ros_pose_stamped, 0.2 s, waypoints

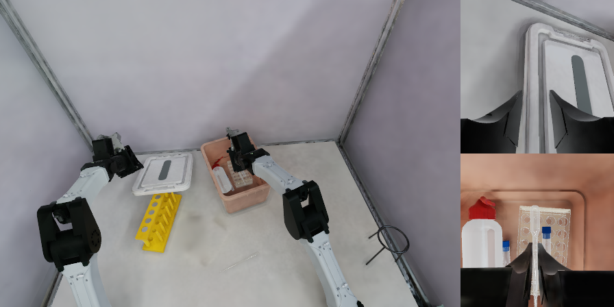R 593 -60 62, 70 22 -68, 30 -95 -1, 6. L 583 346 107, 76 -9 -64, 18 -92 35, 35. Camera -76 -19 853, 68 -2 -73, -6 -100 -3
right_pose: {position: {x: 0.5928, y: -0.0601, z: 0.0621}, orientation: {x: -0.907, y: -0.138, z: -0.394, w: 0.063}}
right_gripper: {position: 0.0059}
left_pose: {position: {x: 0.5825, y: 0.3462, z: 0.1074}, orientation: {x: 0.892, y: 0.155, z: 0.406, w: 0.123}}
left_gripper: {position: 0.0351}

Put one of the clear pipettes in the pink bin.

right_pose: {position: {x: 0.5938, y: -0.0588, z: 0.0659}, orientation: {x: -0.906, y: -0.137, z: -0.397, w: 0.062}}
right_gripper: {position: 0.0000}
left_pose: {position: {x: 0.5825, y: 0.3460, z: 0.1078}, orientation: {x: 0.895, y: 0.154, z: 0.401, w: 0.121}}
left_gripper: {position: 0.0346}
